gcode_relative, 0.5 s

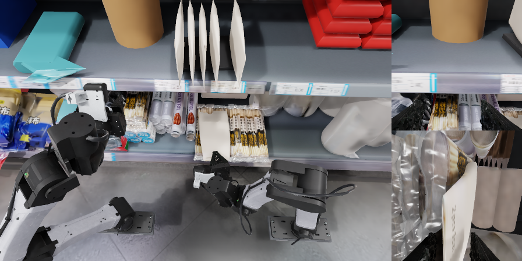R 238 -12 77, 96 19 -21, 21 4 98, 30. L 209 269 452, 98 0 -18, 0 -100 0, 50. Camera -148 39 915, 51 3 -86, 4 -100 -1

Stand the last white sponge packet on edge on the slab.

T1 G91 G1 X1.6 Y-4.4 Z19.2 A-2.8 B0.6 C-0.3 S12.3
T2 G91 G1 X0.0 Y0.0 Z0.0 A0.0 B0.0 C0.0 S49.9
